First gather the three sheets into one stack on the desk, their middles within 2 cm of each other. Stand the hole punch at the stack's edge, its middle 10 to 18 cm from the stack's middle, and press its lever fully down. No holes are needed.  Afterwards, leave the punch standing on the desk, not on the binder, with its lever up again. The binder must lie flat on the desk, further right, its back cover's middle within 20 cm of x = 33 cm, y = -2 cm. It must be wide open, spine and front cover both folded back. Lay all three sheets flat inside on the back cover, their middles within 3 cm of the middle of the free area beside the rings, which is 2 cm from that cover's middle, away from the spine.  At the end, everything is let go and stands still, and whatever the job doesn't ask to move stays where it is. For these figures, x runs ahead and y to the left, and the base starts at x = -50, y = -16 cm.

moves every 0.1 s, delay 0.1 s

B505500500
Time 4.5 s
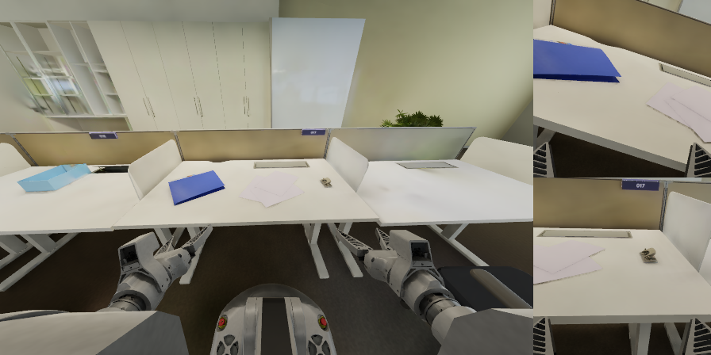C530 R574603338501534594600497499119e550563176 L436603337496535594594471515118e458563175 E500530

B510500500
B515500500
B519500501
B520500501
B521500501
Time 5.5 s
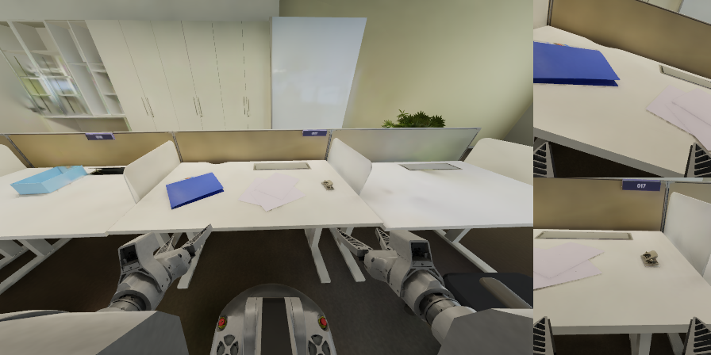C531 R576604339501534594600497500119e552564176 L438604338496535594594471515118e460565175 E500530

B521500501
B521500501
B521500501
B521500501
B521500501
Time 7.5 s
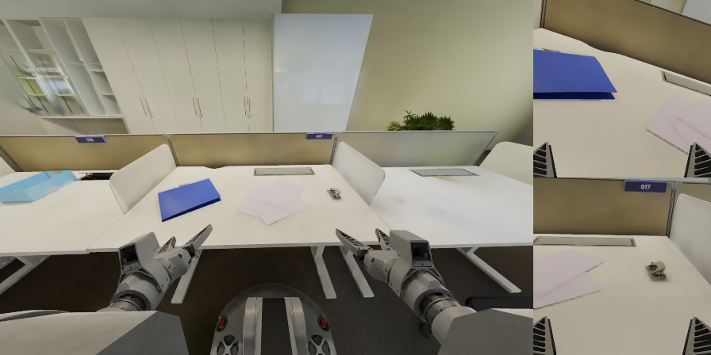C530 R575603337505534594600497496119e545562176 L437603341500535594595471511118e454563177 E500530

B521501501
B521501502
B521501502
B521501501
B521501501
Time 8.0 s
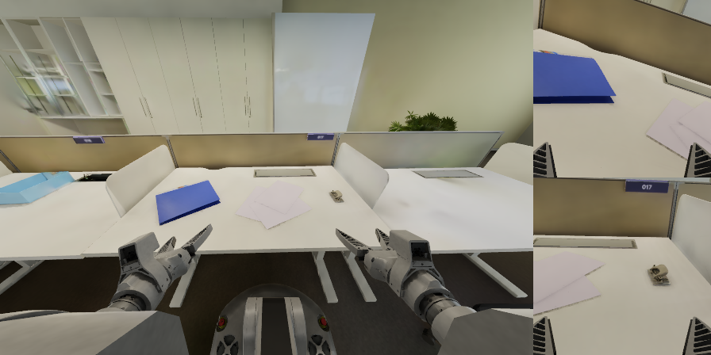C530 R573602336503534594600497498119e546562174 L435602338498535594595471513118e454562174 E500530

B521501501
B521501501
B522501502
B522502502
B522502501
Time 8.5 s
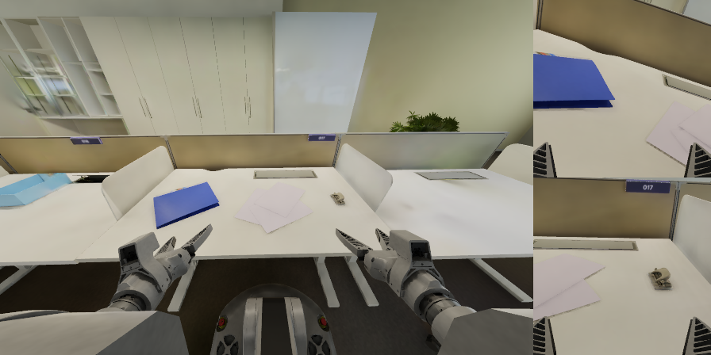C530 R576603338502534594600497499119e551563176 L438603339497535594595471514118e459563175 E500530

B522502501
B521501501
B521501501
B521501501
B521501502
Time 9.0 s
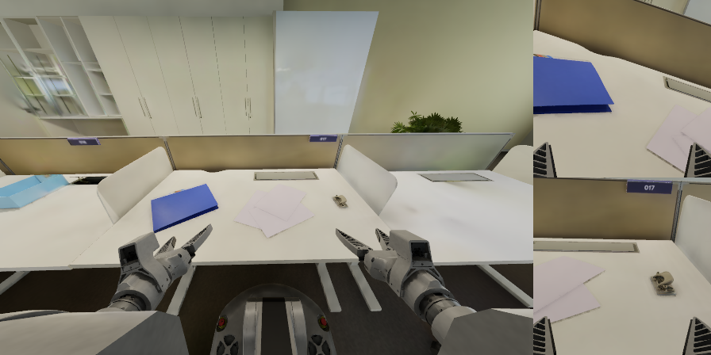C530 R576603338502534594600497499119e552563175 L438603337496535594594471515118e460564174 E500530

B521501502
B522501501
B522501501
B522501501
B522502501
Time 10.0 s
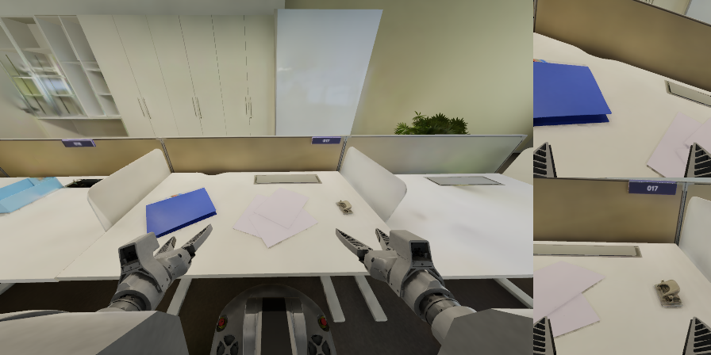C529 R579602337501534594600497500119e555562175 L441602336496535594594471515118e463563173 E500530

B522501501
B522501501
B522501502
B521501502
B521501501
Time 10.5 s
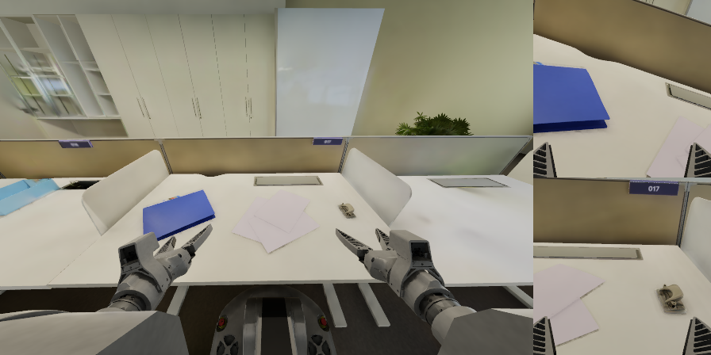C530 R576599335502534594600497499119e552559173 L439599335497535594595471514118e460559172 E500530

B521502501
B521502501
B522502501
B522501501
B522501502
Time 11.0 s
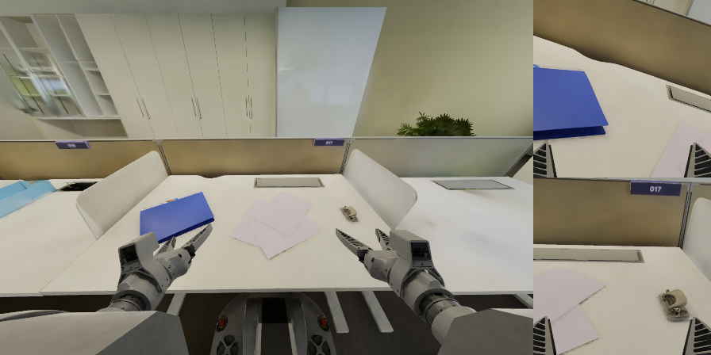C530 R575600339501534594600497500119e552560176 L438600338496535594594471515118e460560174 E500530

B521501502
B521501501
B521501501
B521501501
B521501501
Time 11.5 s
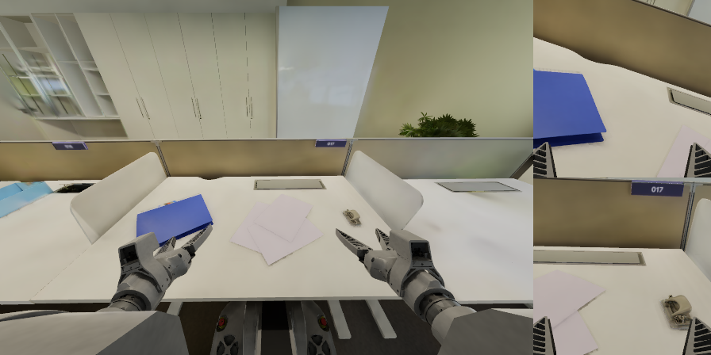C530 R574602337502534594600497499119e549561175 L437602338497535594595471514118e457562174 E500530

B522501501
B522502502
B522502502
B522502501
B516501501
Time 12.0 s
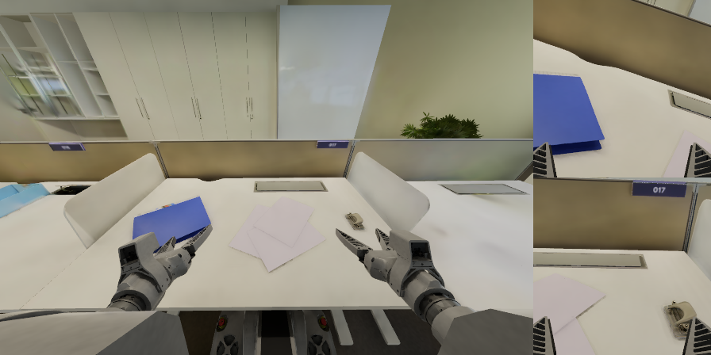C529 R574601336504534594600497497119e546560174 L436601339499535594595471512118e454561175 E500530

B511501501
B507501500
hold
hold
hold
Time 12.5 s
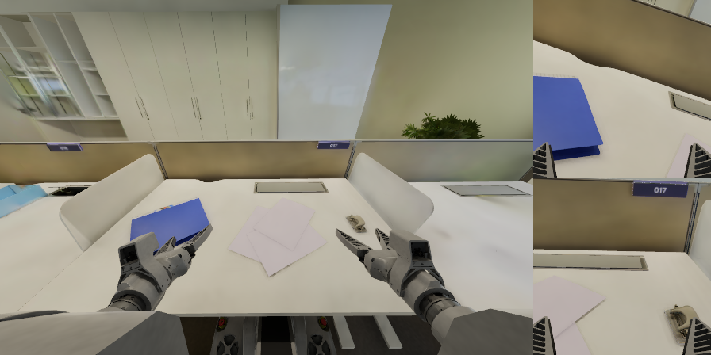C530 R575602337502534594600497499119e551563175 L437602337497535594595471514118e457563174 E500530

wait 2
R492510508498500500488 L507506503498505502493
R484520515497501501488 L514513506497510505493
R483521518497501501500 L518512509497511505500e457516507
R484521519497501500489 L517513509496512505492e452516510
R483522520496501500488 L520514509496513506492
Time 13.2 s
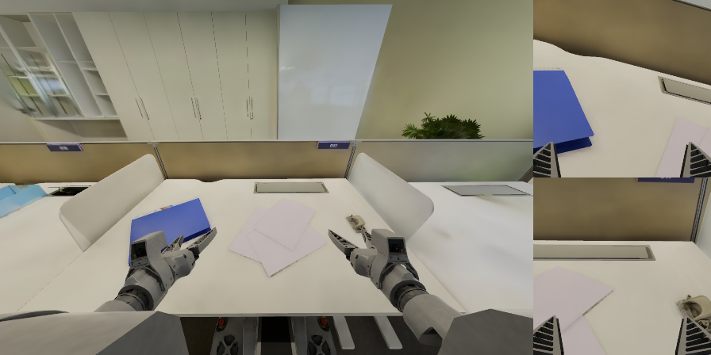C530 R567612344503540592600499498096e551573182 L444609340509541591598478500105e445570178 E500530

R484520519497501501494 L519512509497512505500
R484519519497501501488 L517513508497512505491
R483522520496501500488 L517514509496512506491
R484520519497501500495 L517513508497511506500
R485521519498501501490 L517512509497512505492e466512525
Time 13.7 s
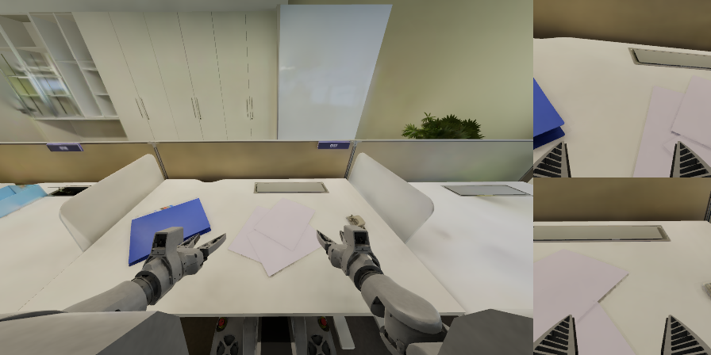C530 R559622352503546589600500497079e549583192 L451615343521547586598486484093e430577187 E500530

R485525519497501501490 L517515508496513506492
R487523517497501500495 L516513508497512506500
R492526513 L517512509497512505492
R495532510499501500500 L518514509496512505492
R497530508 L516512508496511505500
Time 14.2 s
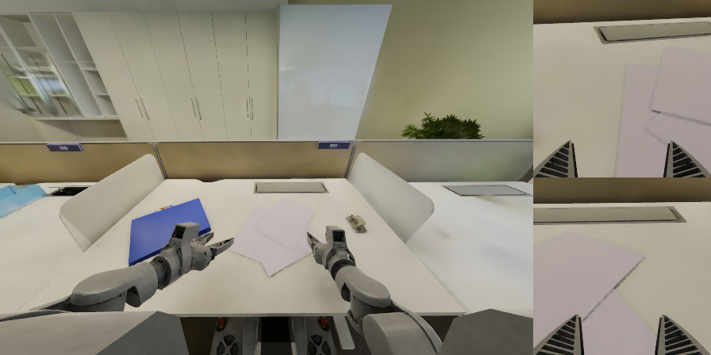C530 R553638359504550587600500496068e546589200 L460623347534557575593494463076e413582203 E500530

R500515505 L520516509496513506492
R501503502 L523521510496514506492
R501498502 L516516508497511505495
R501499501 L510514505499505504500
L510515503
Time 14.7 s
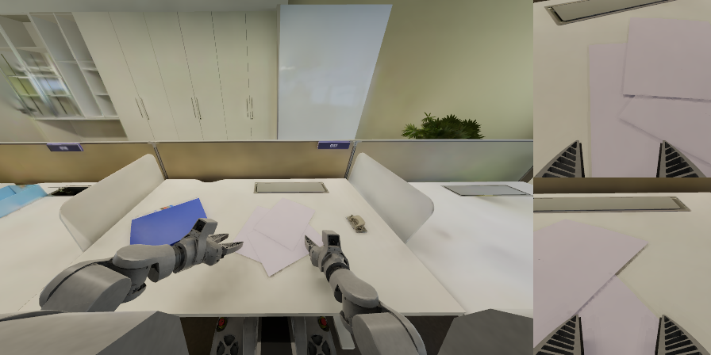C530 R552641360504550587600500496068e546590202 L469632350541563566586498449068e404584217 E500530

Re505502501 L509513502500501501500e494497506
Re506502501 L507510502e493496506
L506508502
L506506501500502500500
L505504501
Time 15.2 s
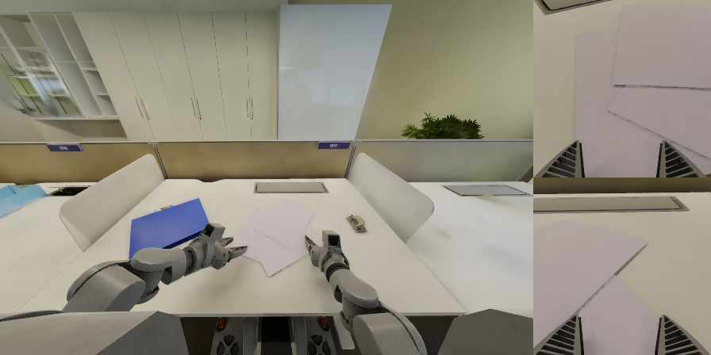C530 R553641360504549587600500495068e547590202 L472638350541564565585499447068e402583220 E500530

L505504501
L504504502
L503503502
L503503502
L502502502
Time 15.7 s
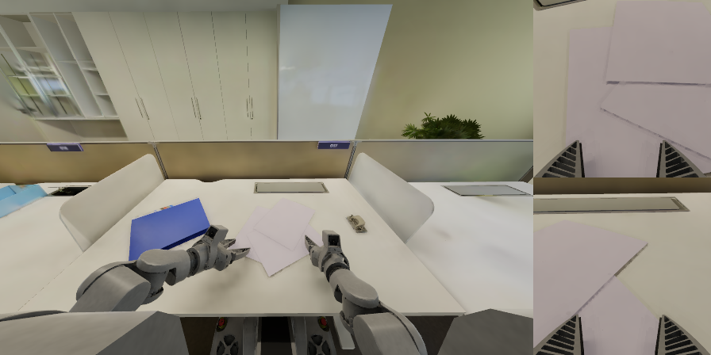C530 R553641360504549587600500495068e547590202 L474640350542565564585498447068e402584221 E500530

L500500502
L500499502
L500499502
L500499502
L500499502
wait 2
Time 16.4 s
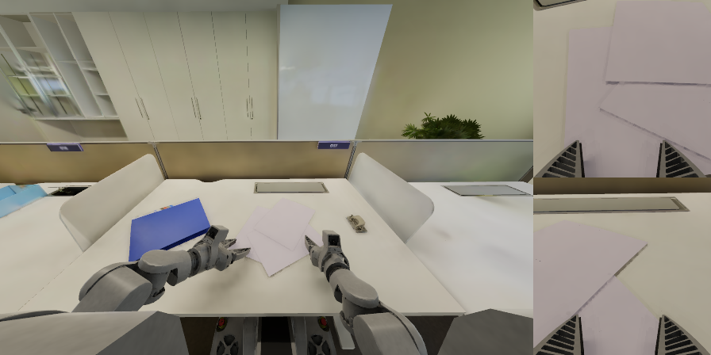C530 R553641360504549587600500495068e547590202 L474640350541564564585499447068e402584221 E500530

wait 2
R500501501 L500502500
R500503501 L500504499
R500504501 L500505499
R500504501 L500506498
R500504500 L500506498
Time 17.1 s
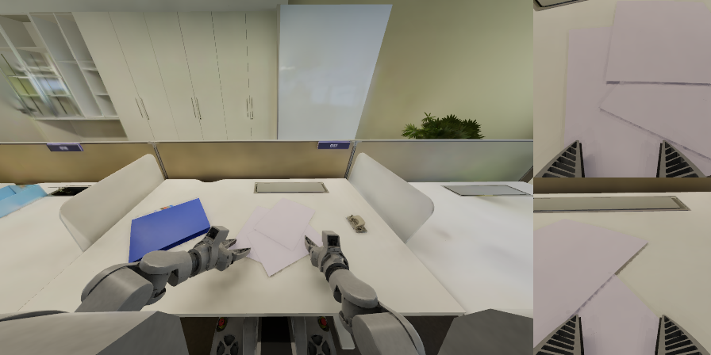C530 R553642360504549587600500495068e547591202 L474641351542564565585499447068e402584221 E500530

R501504500 L500505498
R501504500 L500505498
R500504499 L500506498
R500505499 L499506498
R500500500 L500500500500500500500
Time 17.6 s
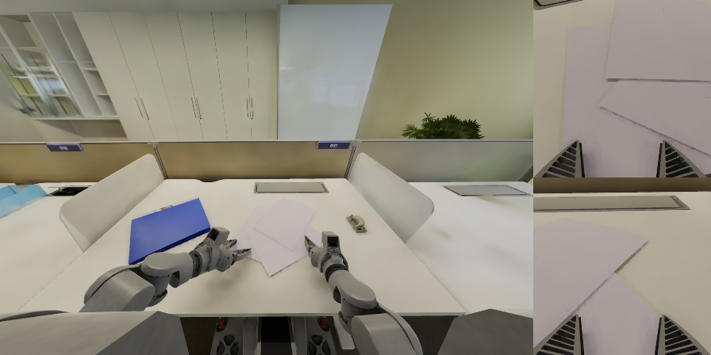C530 R553643361504549587600500495068e547591202 L475642351542563565585499447068e402584221 E500530

hold
L500500499
hold
R500503500
R500504500
R500505499
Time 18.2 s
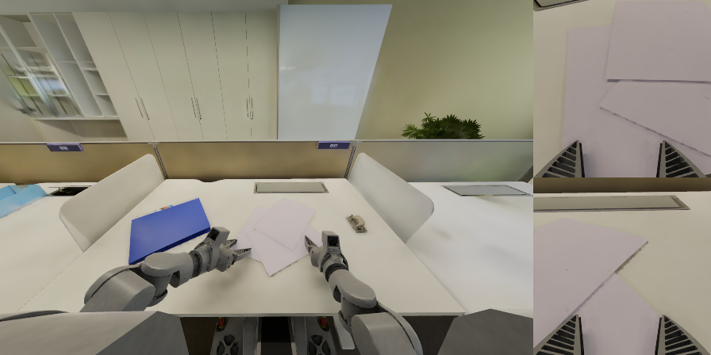C530 R553643361504549587600500495068e547591202 L475642351542563565585499447068e402584221 E500530

R500500500
hold
hold
hold
hold
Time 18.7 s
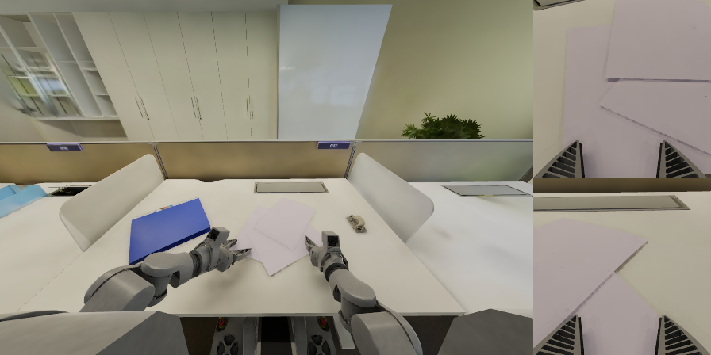C530 R553643361504549587600500495068e547591203 L475642351542563565585499447068e402584221 E500530

R499504498 L499502498
R499506497500499500500 L498505496498500500500
R499506497 L499504497
R499505496 L499504497
R501505502499496501500 L500504494499499501500
R503505508499493501500 L502504491
R506505515498489499500 L504504487499498500500
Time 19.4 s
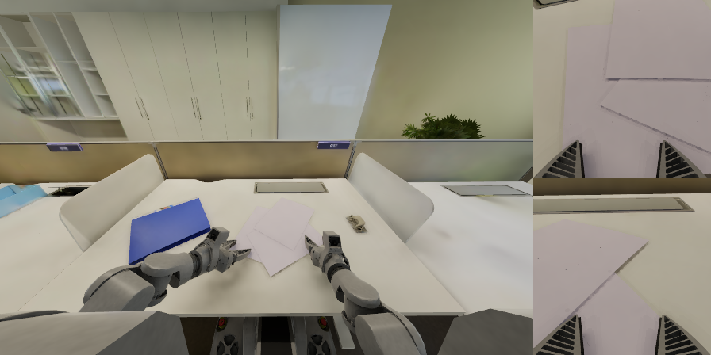C530 R554643363499548588600501500068e551593205 L475642350540564565585500448068e403584219 E500530

R506505519498487499500 L506504485499497500500
R506505522499486499500 L508505483499497499500
R506505523499486499500 L509505482499497499500
R505505523499487499500 L509504481498497499500
R505505524499487499500 L510504480498498499500
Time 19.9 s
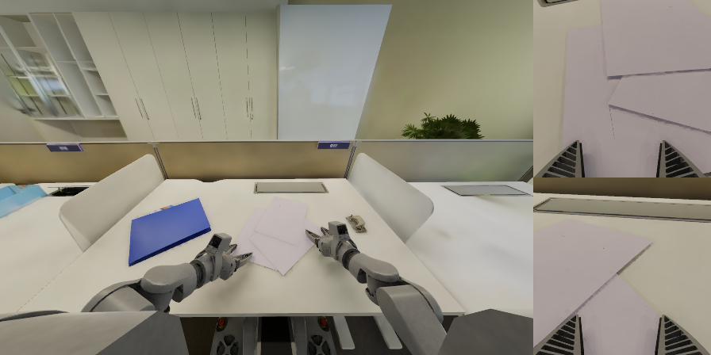C530 R556643374479548585597501524068e566600218 L477642344537563568588500453068e407584213 E500530

R504505525499487499500 L508505481498498500500
R504505526499487499500 L508504482499497500500
R503505526499486499500 L509504481499497499500
R502505527499487499500 L510505481499497499500
R500505527499487499500 L510505481498497499500
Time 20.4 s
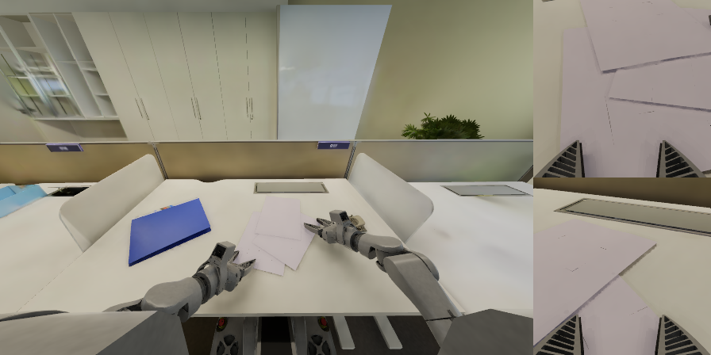C530 R555643389457548576587501549068e581602240 L481642337532563570591500458068e411582206 E500530

R497505528499487499500 L511504480498497499500
R493504528499487499500 L510504479498497500500
R491504527500487499500 L510504479499497500500
R484504524500487499500 L509504481499497499500
R478504522499488499500 L509504482498497499500
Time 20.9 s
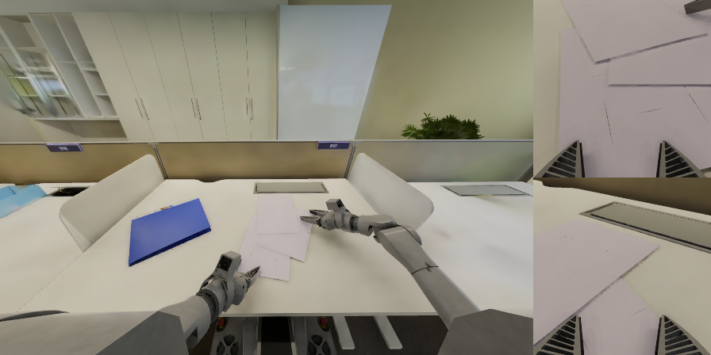C530 R548643402440548564574501568068e588600260 L485642329528563572593500464068e414581200 E500530

R471504516499489498500 L506504488
R467504510499491498500 L503504494
R478505504500494499500 L501504497
R476505497500496500500 L501503497
R469505492499497500500 L501503497
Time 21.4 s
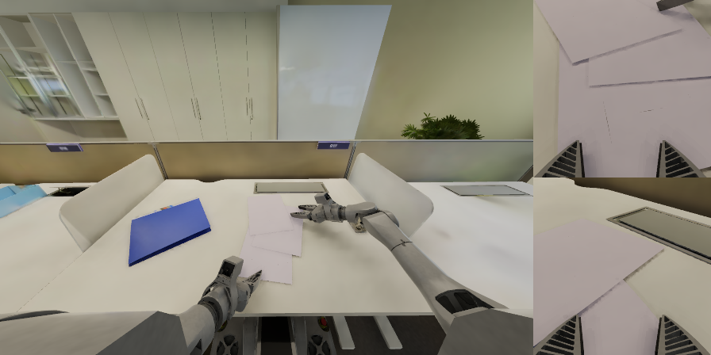C530 R535642405434548557565500576068e586598270 L486642328527564572594499465068e415580198 E500530

R475506492 L501503497
R485506494 L501503497
R487506493 L501503497
R490506493 L501503497
R496507496 L501503497
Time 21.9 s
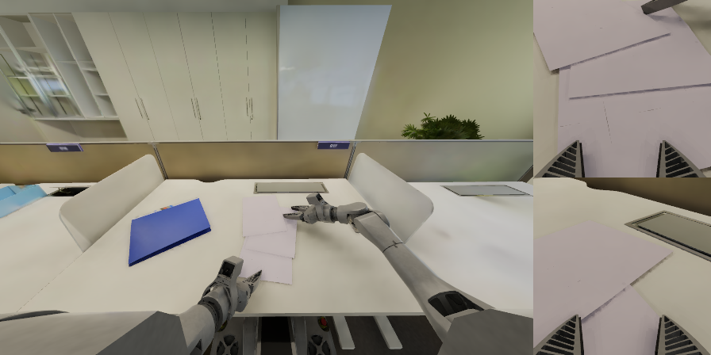C530 R528642403433548556564501577068e583599270 L486642328527564572594499465068e415580198 E500530

R494497502 L501503497
R489487506 L501503497
R479485515500502499500 L501503498
R474489522501504499500 L501503498
R470491522501504500500 L501503498
